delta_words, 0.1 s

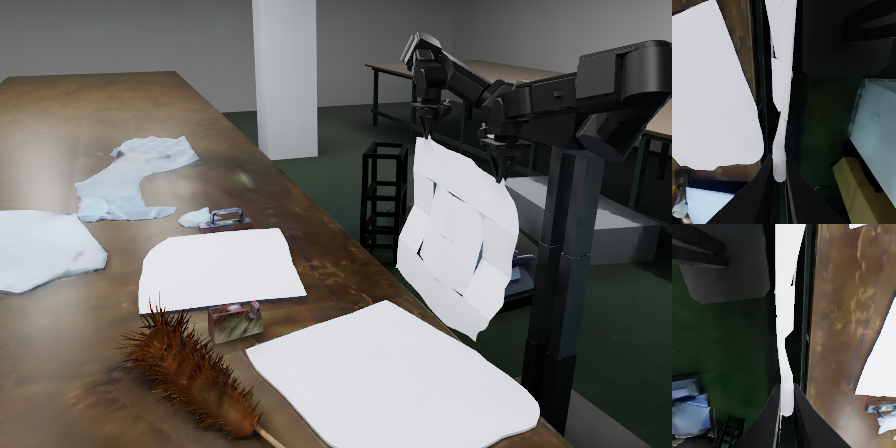R 272 367 1769, -3 100 -2, -95 -3 -31, 9. L 395 395 1401, -4 100 -1, 94 5 34, 8. Base. Camera 787, 0 34 94, 100 0 0

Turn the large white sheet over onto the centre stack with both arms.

R right 3 down 26 away 3 tipright 1 close 4 L right 4 down 27 away 3 cw 1 tipright 2 close 5
